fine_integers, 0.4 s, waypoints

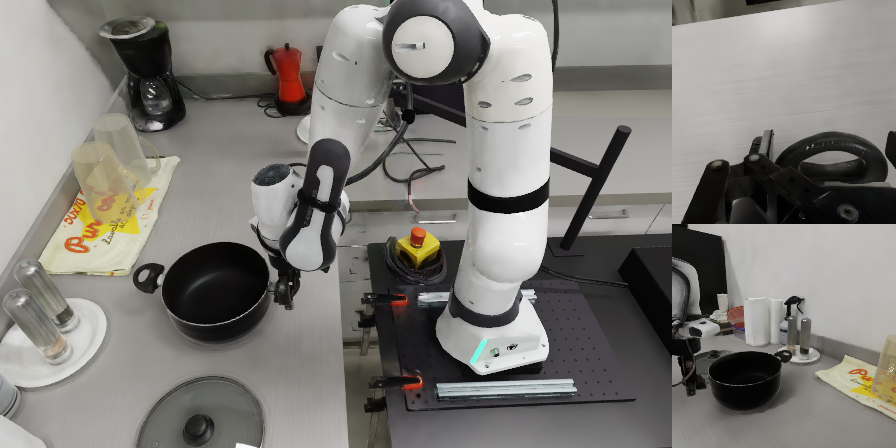R 370 -124 83, -6 2 -100, 14 99 1, 88. Camera 299 528 929, -3 -72 -70, -100 4 0
36976,-12432,8255,-2197,-30768,-266,8760

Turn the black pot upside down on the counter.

39831,-12958,7893,-2198,-30747,-44,8729
